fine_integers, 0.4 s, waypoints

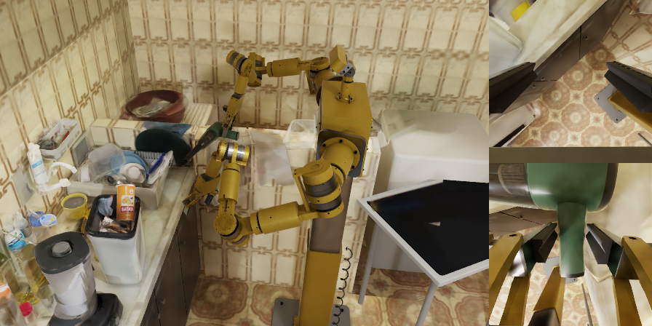R 455 -292 275, 27 -8 -96, -26 -97 1, 42. L 499 200 198, 34 -19 -92, -66 -75 -9, 90. Camera 116 1552 1377, 11 -82 -56, -99 -14 0
45530,-29185,27497,30404,-4039,4370,4184,49945,20034,19820,28233,-10901,6098,9041

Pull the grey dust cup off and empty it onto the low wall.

45526,-29190,27488,30402,-4037,4369,0,52824,-2561,26692,22176,-20583,12677,9042
